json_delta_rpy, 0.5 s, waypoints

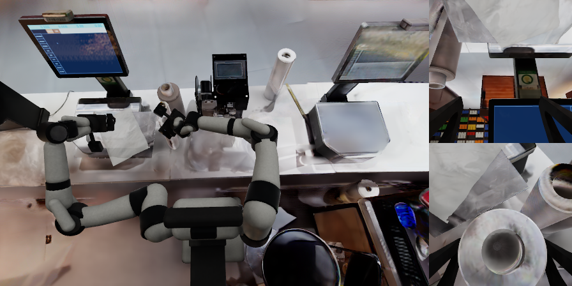R 437 196 273, 35 60 -72, 86 -51 0, 83. L 394 423 405, 57 0 -82, -1 100 0, 81. Camera -15 -30 1208, 35 0 -94, -2 -100 -1

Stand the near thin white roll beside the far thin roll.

{"right": {"position": {"x": -6.3, "y": -7.3, "z": 9.9}, "rotation": {"roll": 0.0, "pitch": 0.3, "yaw": 0.1}, "grip": 0.95}}
